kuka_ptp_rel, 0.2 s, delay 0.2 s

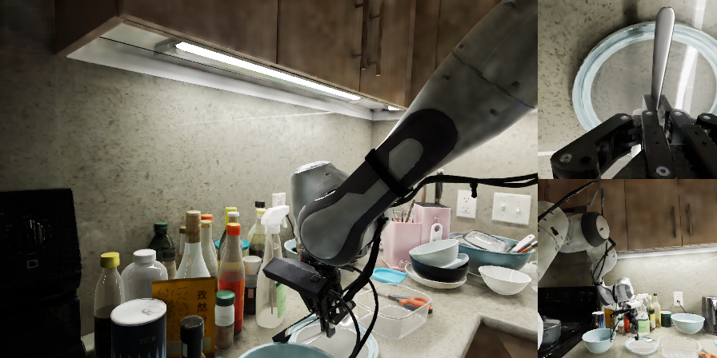R joints 14 32 -4 -103 -14 136 97, 654 79 50, 5 -21 -98, 96 26 -1, 9. Camera 165 475 409, 89 -45 -9, -45 -89 3

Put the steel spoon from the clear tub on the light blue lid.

PTP_REL {A1 0.03, A2 0.70, A3 -0.06, A4 0.17, A5 -0.03, A6 0.52, A7 0.13}
GRIP(0.0)
